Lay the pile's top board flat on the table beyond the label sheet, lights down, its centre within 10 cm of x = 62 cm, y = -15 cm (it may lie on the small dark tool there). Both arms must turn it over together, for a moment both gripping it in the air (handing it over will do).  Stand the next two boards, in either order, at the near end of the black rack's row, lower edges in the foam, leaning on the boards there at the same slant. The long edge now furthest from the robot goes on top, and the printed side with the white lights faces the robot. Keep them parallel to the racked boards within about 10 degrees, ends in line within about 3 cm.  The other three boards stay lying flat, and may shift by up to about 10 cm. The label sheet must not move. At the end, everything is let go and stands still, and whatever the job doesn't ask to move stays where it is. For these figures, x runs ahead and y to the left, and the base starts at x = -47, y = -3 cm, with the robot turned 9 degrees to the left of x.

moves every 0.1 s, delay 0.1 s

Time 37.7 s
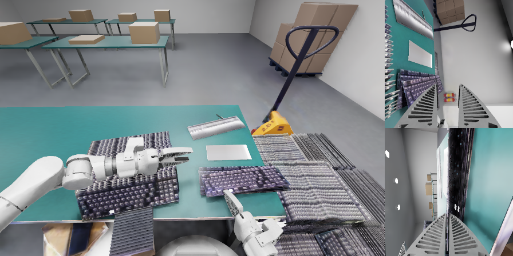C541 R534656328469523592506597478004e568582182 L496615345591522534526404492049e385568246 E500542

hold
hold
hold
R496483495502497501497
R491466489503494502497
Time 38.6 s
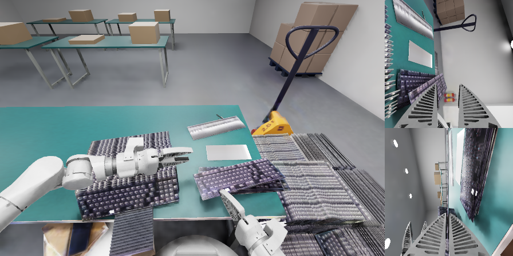C541 R527642320454511588501599488004e577578179 L496615345591522534526404492049e385568246 E500542

R485490477504489504497
R485490478504489504497
R482486475506488505497
R484487479506490504497
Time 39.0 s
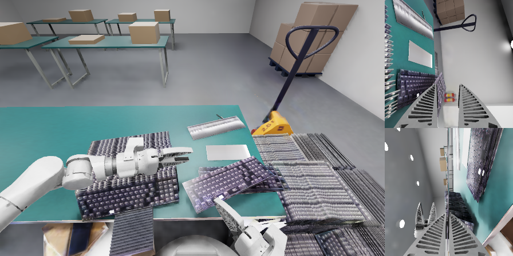C541 R520637310440501580495600494004e584576181 L496615345591522534526404492049e385568246 E500542

R481488478505489504497
R478485475506487505497
R482488478505489504497
R483488479506489503497
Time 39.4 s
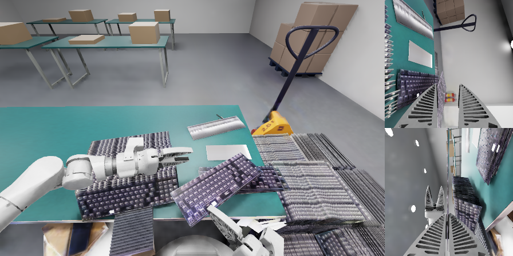C541 R513631302429491570488599501004e589577184 L496615345591522534526404492049e385568246 E500542

R479485475507487504497
R482487479505489504497
R482487480505489504497
R478485477506488505497
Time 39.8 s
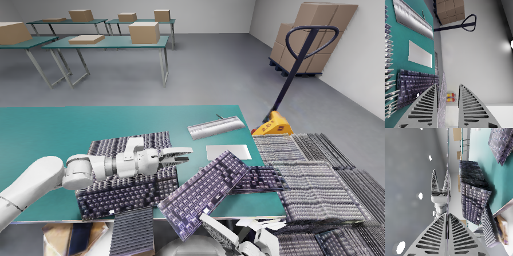C541 R505626293420482557482598506004e592580189 L496615345591522534526404492049e385568246 E500542

R483488483505491504497
R483490494504493502497
R479489498503494502497
R481490499503495502497
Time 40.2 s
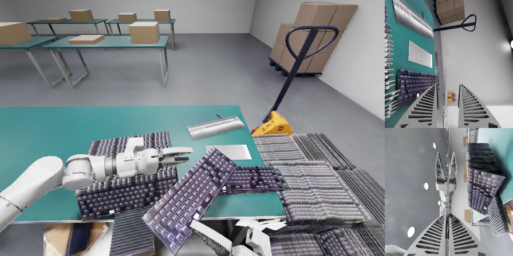C541 R498621288415475546476597509004e592582193 L496615345591522534526404492049e385568246 E500542

R484493503502498501497
R487495506
R488495506e499504505
R490495505e501503505
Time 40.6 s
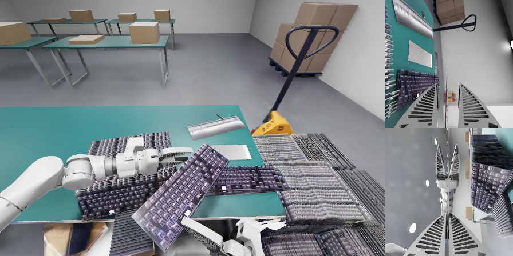C541 R493619290414473544475596510004e591585195 L496615345591522534526404492049e385568246 E500542

R494496505
R495497504
R495497504
R495496504
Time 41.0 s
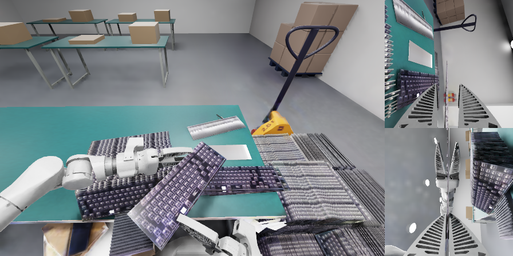C541 R490619291414473543475596510004e591586196 L496615345591522534526404492049e385568246 E500542

R494496503
R495497503
R497497502
R498498500
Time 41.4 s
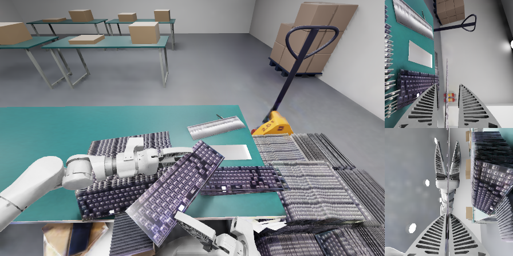C541 R488618293414473544475596510004e590586197 L496615345591522534526404492049e385568246 E500542

R498498499
R499498499
hold
hold
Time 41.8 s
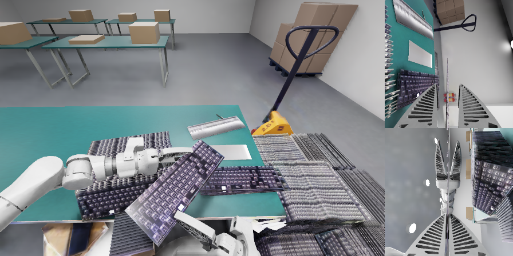C541 R488618293414473543475596511004e590587197 L496615345591522534526404492049e385568246 E500542

hold
hold
L500499500500500500460
L500499500500500500460
L500500500500500500469
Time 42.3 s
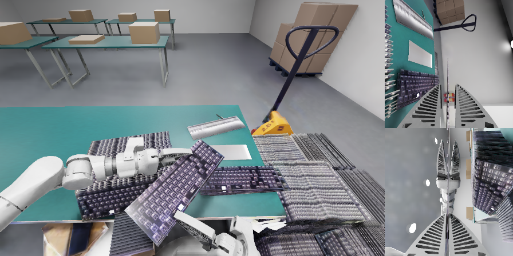C541 R488617293414473543475596511004e590587197 L496615345591522534526404492019e385568246 E500542

L500500500500500500494
L499500500500500500495
L499500500500500500495
R500501500500499500524
R500501500500499500524
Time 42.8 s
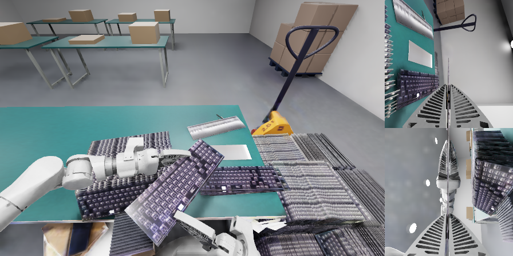C541 R488617293414473543475596510006e590587197 L497615345591522534526404492005e385568246 E500542

R500500500500500500518
hold
hold
hold
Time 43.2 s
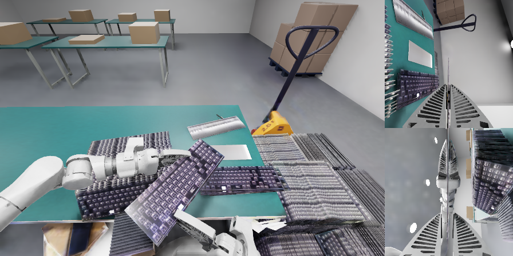C541 R488617293414473543474596510026e590587197 L496615345591522534526404492005e385568246 E500542

hold
R514505498499501499514
R528510496498502498514
R526511495498501498508
R522511507496503496511 L492500495505505503495
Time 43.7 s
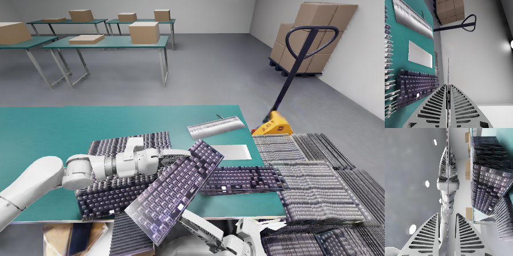C541 R494619292414474545475596509038e593584196 L496615345591522534526404492005e385567246 E500542

R523511521494506493510 L484501490509509506495
R515507515495505495506 L487500493507506505495
R510506517494505495511 L489500494507505504495
R512507528493507493510 L488500491508507504495
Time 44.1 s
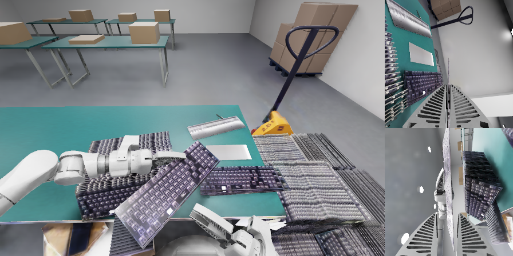C541 R501622298416483552482598504050e596581194 L492616343593525529531407480005e383564248 E500542

R513506529494507493506 L487500491508507505495
R512506528493507493511 L486500492508507505495
R513506532492508493510 L486500491509507505495
R512505530493507494506 L487500493509507505495
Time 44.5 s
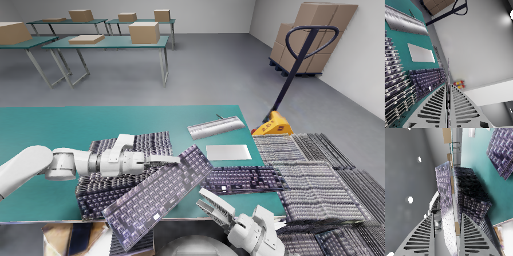C541 R507625311421497561492600495063e596579192 L486616339593528522534412466005e381559249 E500542

R513505530494507493510 L487500492508507505495
R514505533493508492510 L486500491509508505495
R513504531493508493506 L487500492509507505495
R513504531494508494511 L487500492509507505495
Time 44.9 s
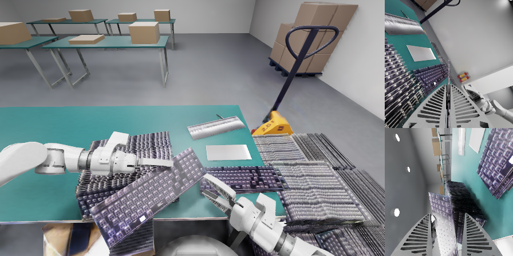C541 R512628323428512569501599484074e595580192 L480616336593532516536420452005e379553249 E500542

R515504535494508493510 L487501490509507505495
R515502536494507493506e498510510 L487500491508507505495e498495496
R515500536494508493511 L488501490508507505495e499498495
R515501537494508493510 L489500490508508504495
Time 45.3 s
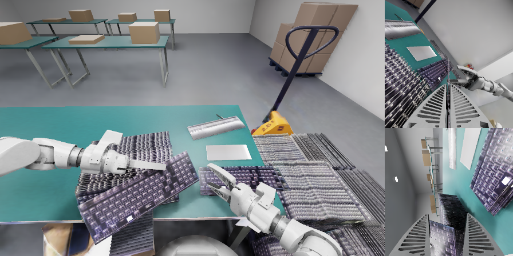C541 R517631334438526574509596473085e593583194 L474616333592538511536429439005e378549249 E500542

R512500534495508494506 L489501490508508504495
R512500535495508494510 L487501491509507505495
R513501537494508493510 L485502491509507505495e498494493
R513499537495507493506 L488503489508507505495e499498493
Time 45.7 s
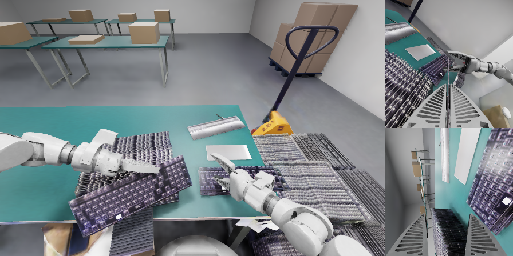C541 R523634346449540576514591462098e589589200 L468616330590543507534440428005e377545247 E500542

R514498538495507493511 L489502490508507504495
R515499539494508493510 L489503488509508504495
R514497538495508493506 L489503490508507504495
R512501537496507494510 L491508492509507504495
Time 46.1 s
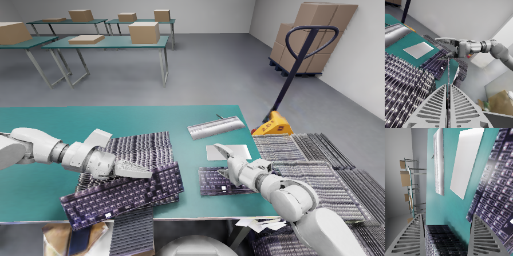C541 R528637359461552576518585451110e584596212 L463617326588548503530452418005e377544245 E500542

R510505536496507494510 L492512493509507504495
R509505533497506495506 L494511495509506504495
R506499522499503498500e500504524 L497506497505503502495
R503503515500502499500e505501516 L501508497504502501495
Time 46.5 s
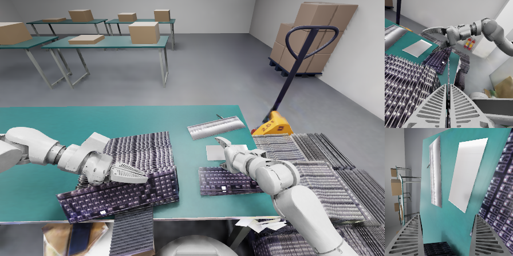C541 R531640370471559575520580444119e579601225 L460621324585553502525463411005e377543243 E500542

R502509512 L502511499505503501495
R501508513500501498500 L502511500505503501495
R501506511 L501507502505501500495
R501504510 L501506502504501500495
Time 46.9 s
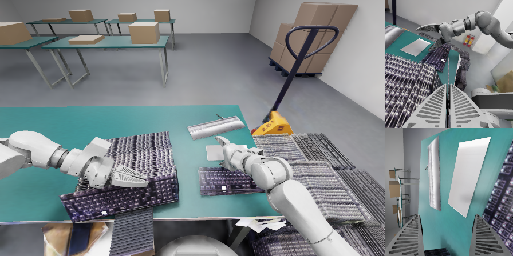C541 R531643374473561575520579443119e580602230 L460625323584554502522469408005e377544243 E500542

R501504508 L501506501e500499502
R499503507 L500505502502501501495
R499502506500500499500e505499508 L500503503503501501495
R499502506e506499509 L501503502
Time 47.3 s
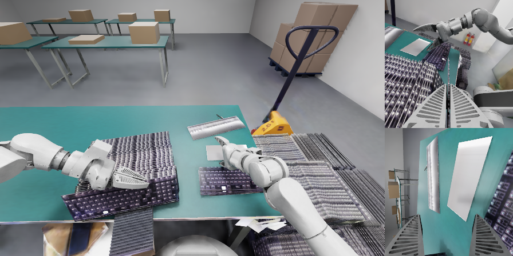C541 R531646376474561575520579442119e579602232 L460627323584555502521471406005e377544243 E500542

R502501507 L501504501502500500495
R501501505 L500504502
R500500503 L500502501
R499499502
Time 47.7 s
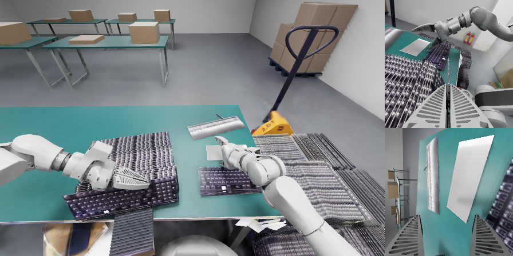C541 R532647377474561575521579442119e580602234 L460628323583555502521473406005e377545243 E500542

R499498502 L501500502
R500498502
hold
hold
hold
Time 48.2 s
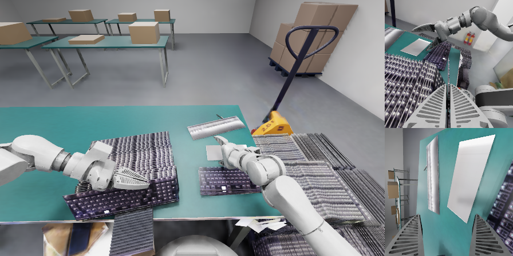C541 R532647378474561575521579443119e580602234 L460628323583555503521473406005e377545243 E500542

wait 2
R500505501 L501504499502501500495
R501510501500501500500 L503508498
R500513500 L503510497
R500513499 L503510498502499500495
R500509497 L501509499
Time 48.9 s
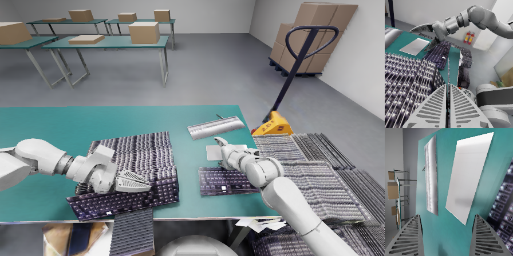C541 R532650379475561575520579443119e580602234 L461632323583555504520476405005e377547243 E500542

R500504494 L501509498
R501503486 L500508499e500500506
R502502479 L499506502e500499506
R504503475e512494480 L499503501
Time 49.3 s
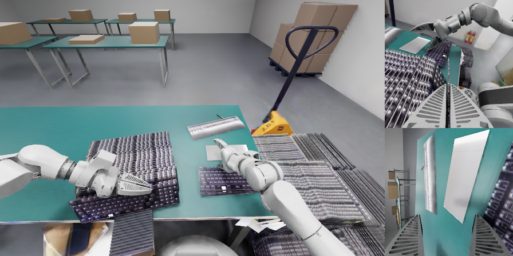C541 R531651376474561575520580443119e580602231 L461635322583555504520477405005e377548243 E500542

R506504475e513494479
R504505473 L499501501499500500514
R503505473 L500500501499500500514
R504499482 L497494502499500500514
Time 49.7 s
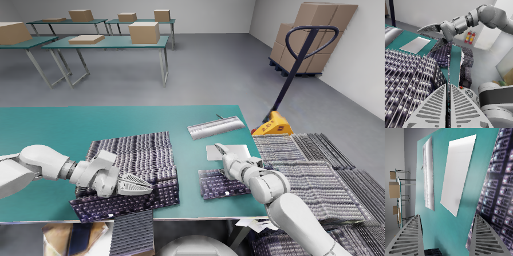C541 R531650367474560576520580444119e584600224 L461636323583555504520477405011e377548243 E500542

R504492491 L493487503500500500505
R505493482502501500460 L493485504
R506498469505501501460 L493487503
R505507458505500501460 L493487505
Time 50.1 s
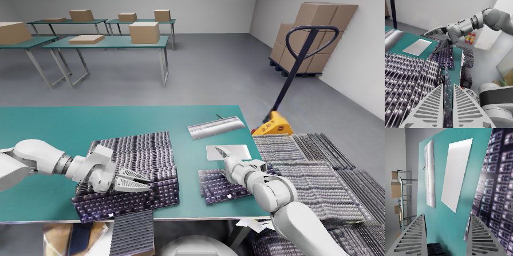C541 R532647361474558577519582445088e586597217 L459631325583555505520478405019e377546244 E500542

R505507458505500501465 L492485505
R505507457505500501473 L492482505
R505507457505501501494 L492483503
R505507457505501501500 L501488503494497498508
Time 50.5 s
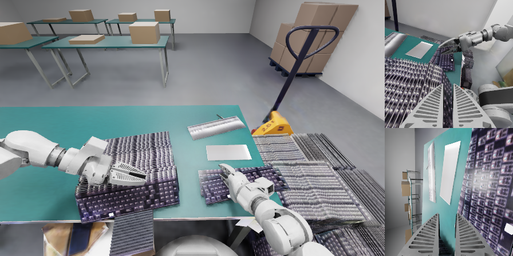C541 R532647347472550582517587453038e589589200 L456625327583555505520478405019e377543244 E500542

R504507457505500502500 L511493504490494495508
R504507457505500501500 L514494507490493495505
R505508458505500501500 L515491509491493495509
R504507457505500501500 L516491508490492494508
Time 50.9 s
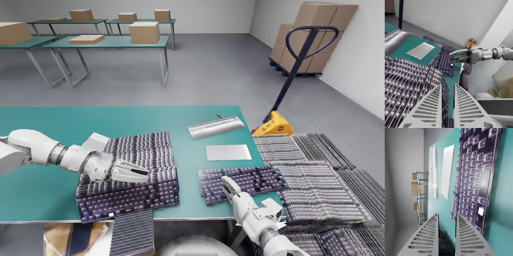C541 R533648332471540587514592462039e590579187 L459622329586551505526465410028e377543246 E500542

R503508457504500501500 L517492508490492494505e502512502
R502522470 L518492508489492494508e502514502
R501535484 L520490508489492493508
R500531494 L516492507491494494505
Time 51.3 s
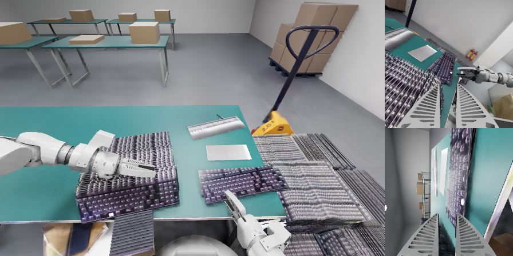C541 R534651320471535589512594467039e590573181 L465620331589546508532452418036e377546247 E500542

R499516503 L518492507489492494509
R498508507 L522490511487490492508
R495503520 L524492509486490491508
R493502531 L524493509486490492505
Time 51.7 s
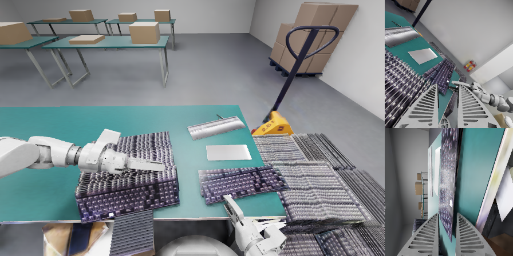C541 R534660321471536589513593466039e587577183 L473617335592538513536434434046e379551248 E500542

R495498525 L516495505491494495500
R498494510504500502461 L516497505490494494500
R499493499507500504461 L521497508487491492500
R500493496509500505481 L524499509485490491500
